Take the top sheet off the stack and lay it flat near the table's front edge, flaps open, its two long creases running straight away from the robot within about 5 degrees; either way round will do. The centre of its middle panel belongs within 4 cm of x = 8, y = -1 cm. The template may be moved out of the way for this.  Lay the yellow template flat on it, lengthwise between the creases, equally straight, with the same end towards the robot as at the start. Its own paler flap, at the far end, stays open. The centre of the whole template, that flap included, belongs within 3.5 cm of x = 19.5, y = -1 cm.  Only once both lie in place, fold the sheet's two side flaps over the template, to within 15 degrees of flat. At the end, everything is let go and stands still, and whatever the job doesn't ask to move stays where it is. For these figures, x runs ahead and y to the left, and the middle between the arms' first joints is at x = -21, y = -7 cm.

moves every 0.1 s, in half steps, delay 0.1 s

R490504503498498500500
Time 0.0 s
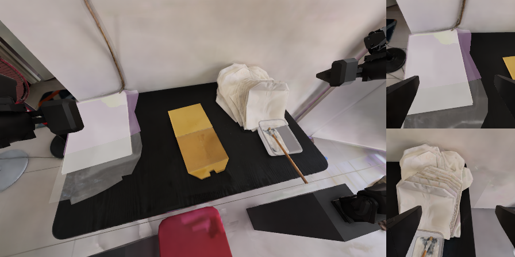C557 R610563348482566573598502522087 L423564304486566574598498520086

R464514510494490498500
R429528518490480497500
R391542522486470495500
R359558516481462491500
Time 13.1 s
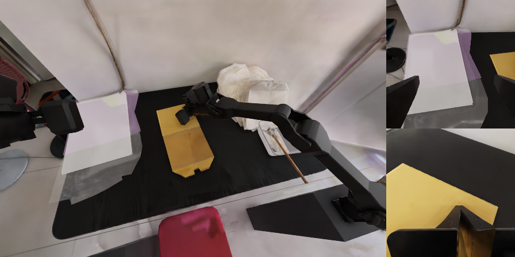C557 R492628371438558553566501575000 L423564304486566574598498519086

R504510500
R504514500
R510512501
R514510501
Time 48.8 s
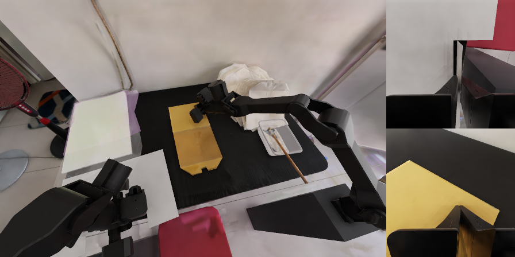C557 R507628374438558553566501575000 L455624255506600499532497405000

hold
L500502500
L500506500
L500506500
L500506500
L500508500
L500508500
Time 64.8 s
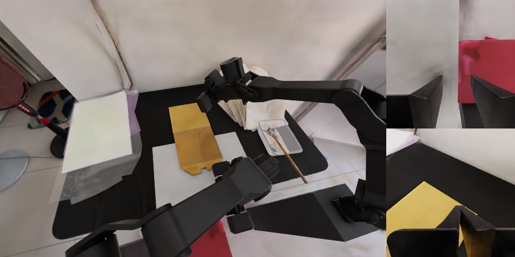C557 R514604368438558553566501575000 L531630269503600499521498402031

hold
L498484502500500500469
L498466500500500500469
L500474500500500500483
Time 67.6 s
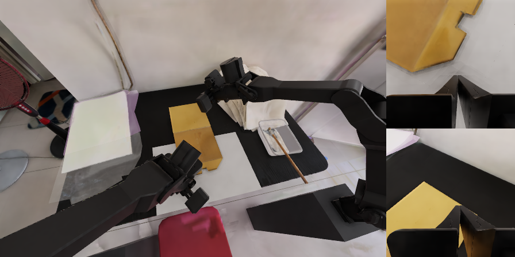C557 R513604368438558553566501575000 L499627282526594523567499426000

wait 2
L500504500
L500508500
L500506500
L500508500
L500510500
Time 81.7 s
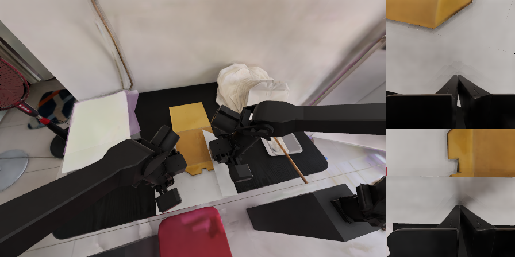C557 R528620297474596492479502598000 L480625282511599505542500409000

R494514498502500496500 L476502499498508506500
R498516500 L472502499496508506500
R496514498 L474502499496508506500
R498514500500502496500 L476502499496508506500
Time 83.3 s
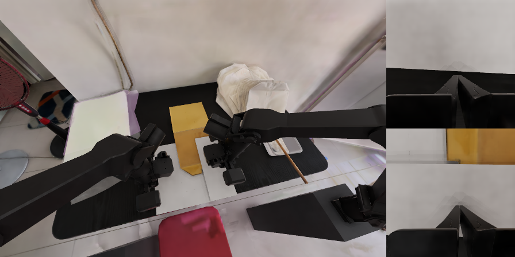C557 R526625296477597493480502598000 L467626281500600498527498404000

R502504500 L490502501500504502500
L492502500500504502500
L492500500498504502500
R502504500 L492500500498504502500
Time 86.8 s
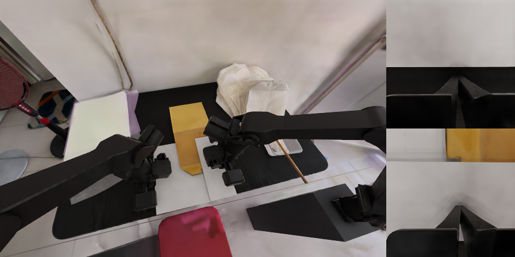C557 R527628296477597493480502598000 L464630281498600496522497403000

L500508500
L500508500
L500500500
hold
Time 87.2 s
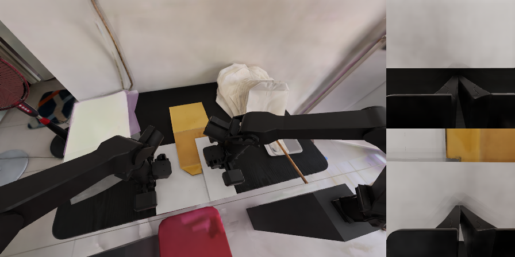C557 R527628297477597493480502598000 L464631281498600496522497403000

hold
L500498500
L500496498
hold
hold
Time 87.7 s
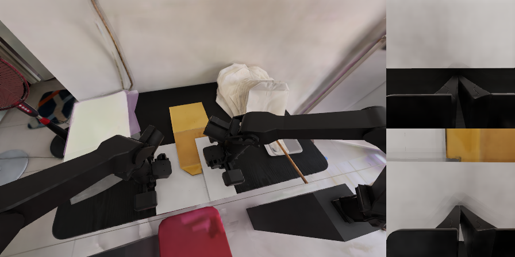C557 R527628297477597493480502598000 L464630281498600496522497403000

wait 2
L504500502
L506504502
L506506502502500502500
L506508502
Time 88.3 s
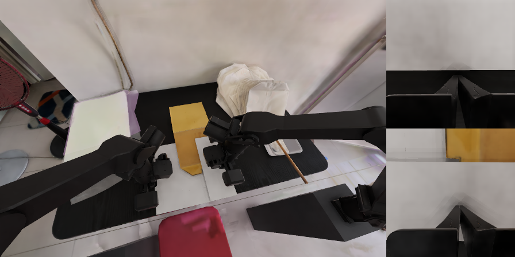C557 R527628297477597493480502598000 L465631282497600496522497403000

L508506502
L508502502
L508500502
L510498503
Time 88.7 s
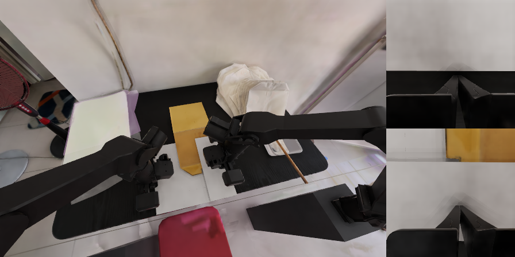C557 R527628297477597493480502598000 L465631282495600497523498403000

L510498501
L510498503
L506504502
L504504502
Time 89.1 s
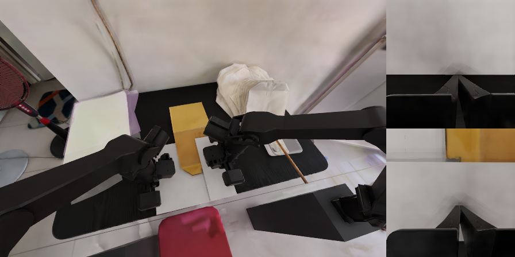C557 R527628297477597493480502598000 L466631282495600497523498403000

hold
L502500500
hold
L500500500
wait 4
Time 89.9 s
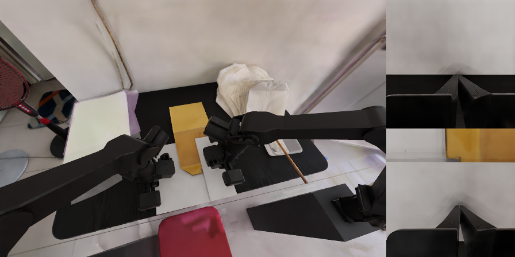C557 R527628297477597493480502598000 L466631282496600497523498403000

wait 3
L500496500
L502490500502500496500
L502482500503500488500
L502478502505500480500
L506474500505502474500
L508470502506500470500
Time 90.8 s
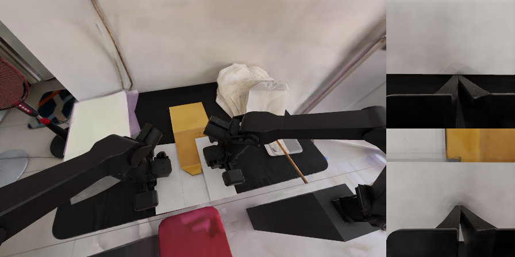C557 R527628297477597493480502598000 L467627282508600500523498403000

L506478502505500478500
L510480501505502480500
L512476503505502478500
L512474501505500478500
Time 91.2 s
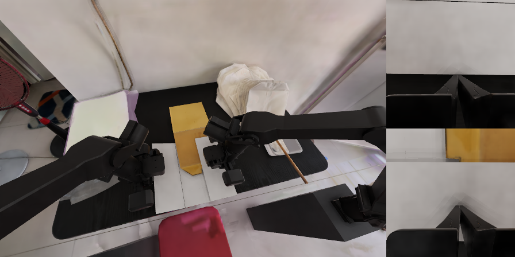C557 R527628297477597493480502598000 L468622282524597503523498403000

L514474503505500482500
L516474501503500486500
L516474503503500488500
L510482503502500492500
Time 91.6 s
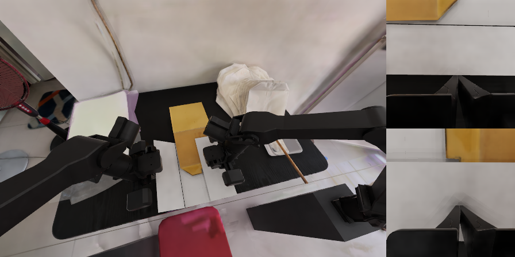C557 R527628297477597493480502598000 L472617283535594506522498403000

L512486503
L518482503
L522478505
L514486503
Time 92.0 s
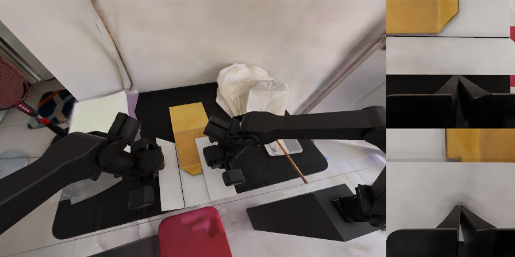C557 R527628297477597493480502598000 L475613284536593506522498403000

L516490503
L520492505
L526488505
L516492503
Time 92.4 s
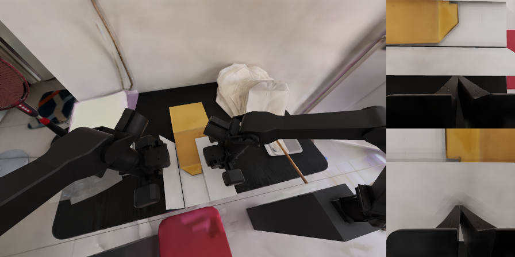C557 R527628297477597493480502598000 L479611285536593506522498403000

L518496503
L524498507
L528498509
L520500505
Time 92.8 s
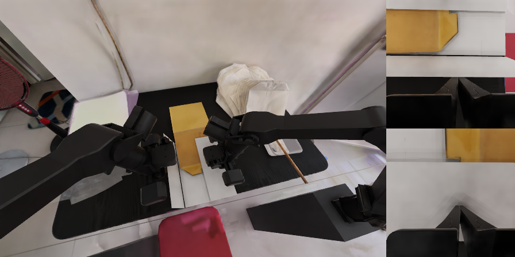C557 R527628297477597493480502598000 L484611286536593506522498403000

R500490502 L520502503
R502478502 L522504507
R502470500 L526504507
R502466500 L526506507
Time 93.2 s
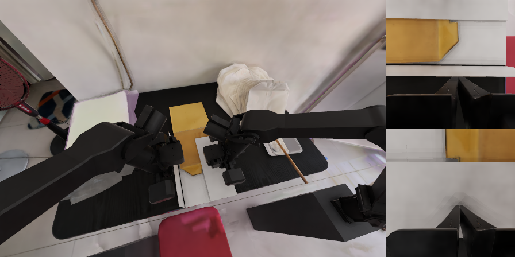C557 R527625297478597493480502598000 L488612287536593506522498403000

R502476500 L518504505
R506480504 L514504503
R512478503 L514508503500500502500
R516474503 L518510505500500504500
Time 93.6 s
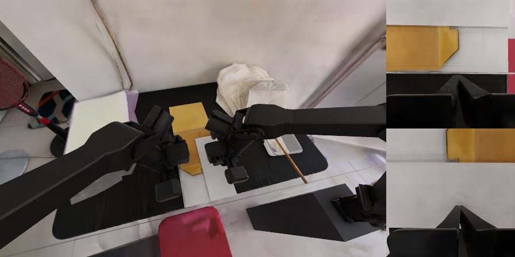C557 R528621297478597493480502598000 L491613288535593506522498403000

R516474503 L518510505
R516476503 L518510503500500504500
R516474503 L516510505
R512482501 L512508503
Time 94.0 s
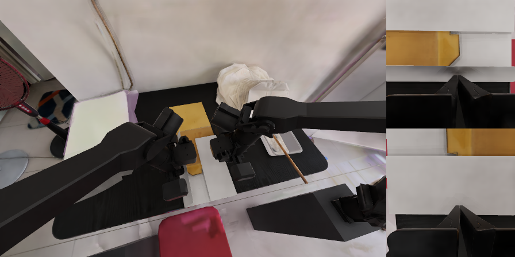C557 R532616298478597493480502598000 L495615288533594506522498402000

R514484503 L510510503498500504500
R518482503 L512512503
R520478505 L514514503498500506500
R520480503 L512516503
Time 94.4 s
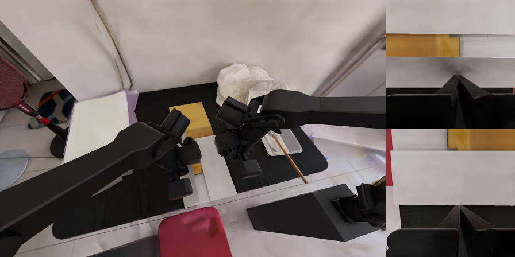C557 R535612299477597493480502598000 L497618289531595505522498403000

R520480505 L514514503500500504500
R520480505 L510514503500500506500
R514484503 L508510504
R514486501 L506512502
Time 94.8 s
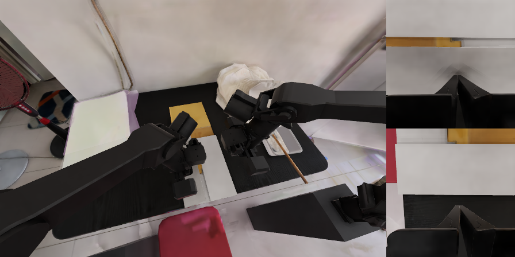C557 R539608300477597493480502598000 L499621290527596505522498402000

R514486501 L506512502498500502500
R512486501 L504512502
R512486503 L504512502498500504500
R512488501 L502512500
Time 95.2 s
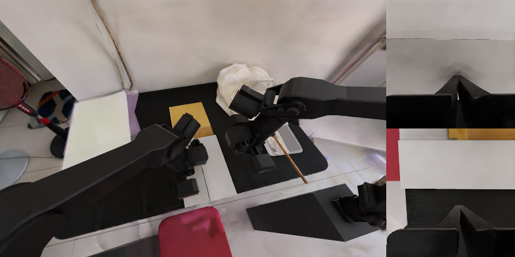C557 R541606300477597493480502598000 L500623290526596504522498402000

R510488503 L504510500
R508492502 L504508500
R508492502 L502506502500500502500
R506492502 L502506500
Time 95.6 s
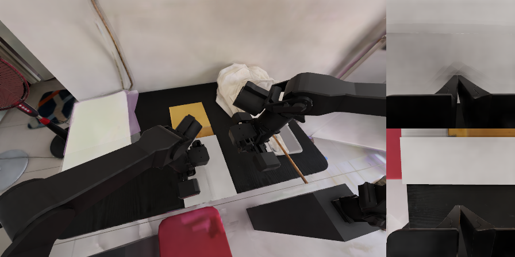C557 R544604301477597493480502598000 L501624290525597503522498402000

R506492500 L502506502
R504494500 L502506500
R504492500 L500508498
R504492502 L502508500
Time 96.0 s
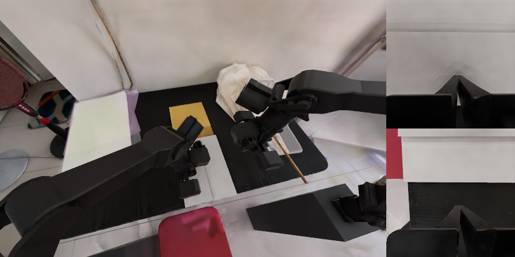C557 R545603301477597493480502598000 L501626290525597504522498402000

R504490502 L500510500
R504490502 L500508500
R506490500 L502510500
R506490500 L502510500
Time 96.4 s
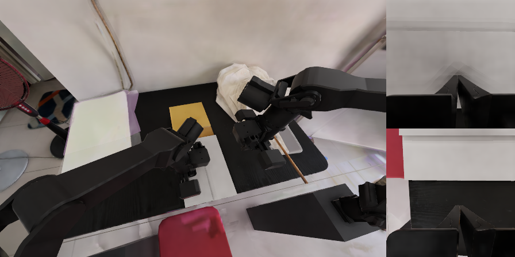C557 R545601301477597493480502598000 L501627290525597504522498402000

R504492502 L502508500
R504490502 L500510498
R502492500 L500506500
R500496500
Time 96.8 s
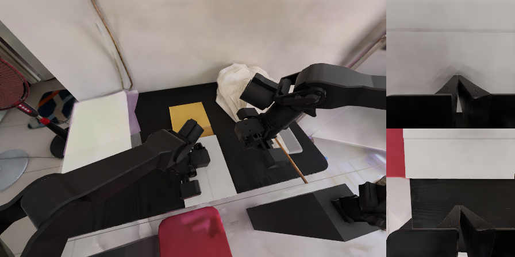C557 R546600301477597493480502598000 L502629290525597503522498402000

hold
hold
R502494500500500502520 L500488498500500502515
R502490500500500502520 L498478498500500502515
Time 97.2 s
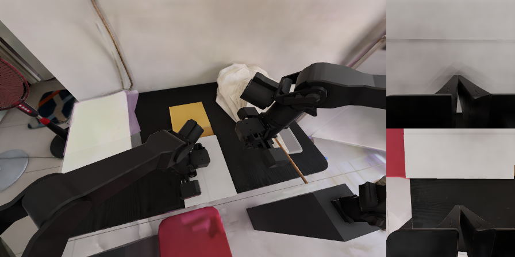C557 R546600301477597493480502598014 L501628290524597503522498402010

R502486500500500500516 L498470500500500500513
R502486500 L498468502
R502486500 L498466502
R502494500 L500478500
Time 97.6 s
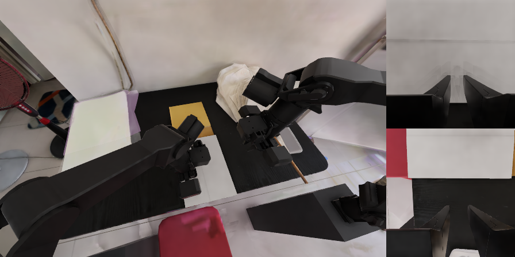C557 R547597301477597493480502598021 L501622290524597503522498403014

R500494502500500502519 L498482500502500500526
R502494502500500500519 L494476500502500500526
R500490500500500500509 L494470500500500500512
R500492500 L494468500
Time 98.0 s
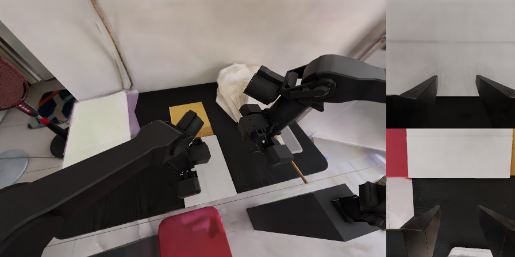C557 R547596302477597493480502598040 L500618290524597503522498403040

R502494500 L494468500
R500492500 L496468498
R500492498 L494470498
R502494500 L494474498
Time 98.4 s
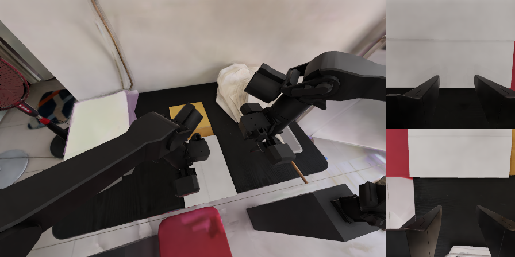C557 R547595302477597493480502598040 L499612289523597503523498403039

R502494500500500502520 L494474500502500498520
R500494500502500502520 L496476498500500498520
R500496500500500500510 L494478500500500500509
R500496500 L496480500
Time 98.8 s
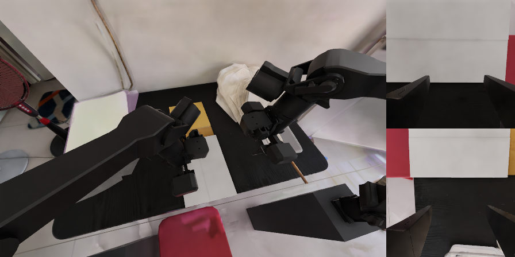C557 R548594302476597493480502598061 L498608289524597503523498403059

R500496500 L496482498
R498496500 L498484500
L498484500
L496486500
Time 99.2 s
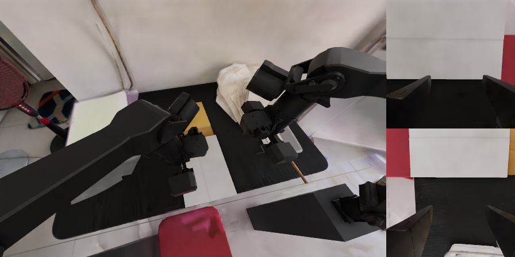C557 R548593302477597493480502598061 L497605289524597503522498403059

R500498500 L496488500
R500496502 L500488500
R500496500 L498488502
L498490500
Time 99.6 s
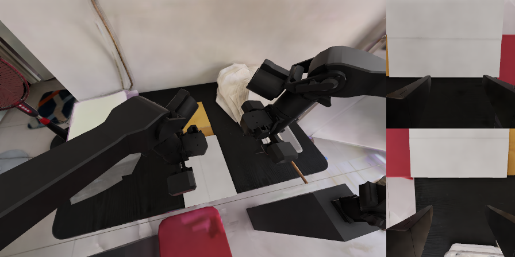C557 R547593302477597493481502598061 L497603289524597503522498403059

L498490500
R500498500 L498488500
R500498500 L496488502
L496490500
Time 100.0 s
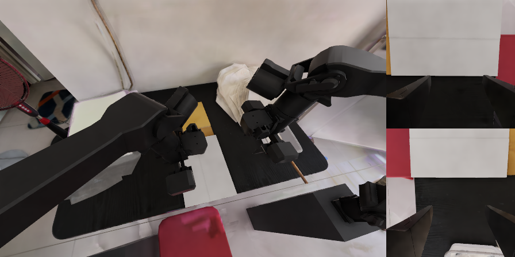C557 R548593302477597493481502598061 L496601289524597503522498403059

R500498500 L498488500
L498490500
R500498500 L500488500
L498492500
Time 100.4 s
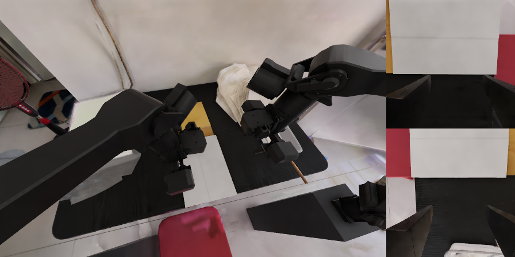C557 R547593302477597493481502598061 L496599289524597503523498403059

L500496500
hold
hold
hold
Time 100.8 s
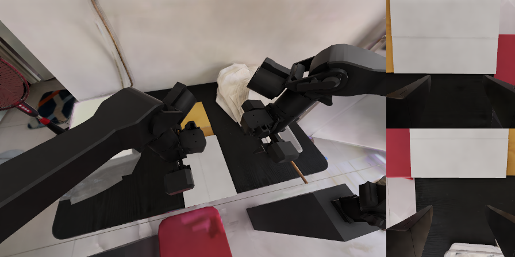C557 R547592302476597493481502598061 L496599289524597503522498403059

hold
hold
hold
hold
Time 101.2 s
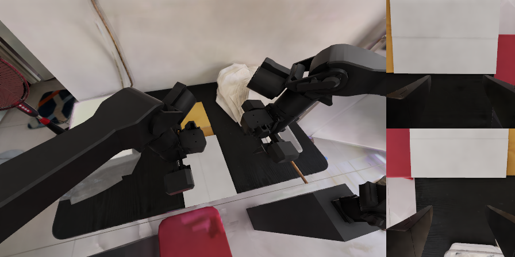C557 R547592302477597493481502598061 L496599289524597503522498403059

hold
hold
hold
hold
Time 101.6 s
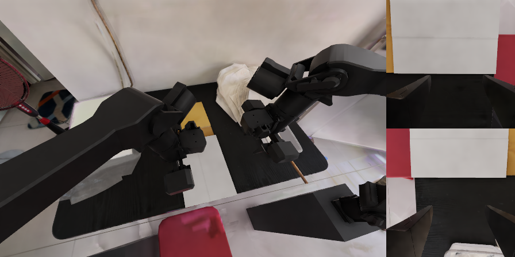C557 R547592302477597493481502598061 L496599289524597503522498403059

hold
hold
hold
hold
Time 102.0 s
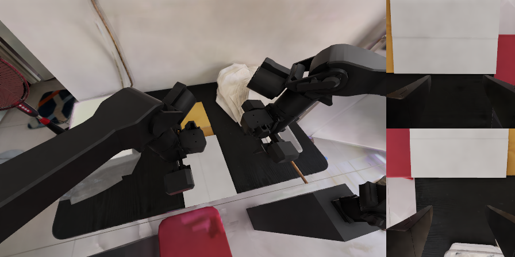C557 R547592302477597493481502598061 L496599289524597503522498403059

done
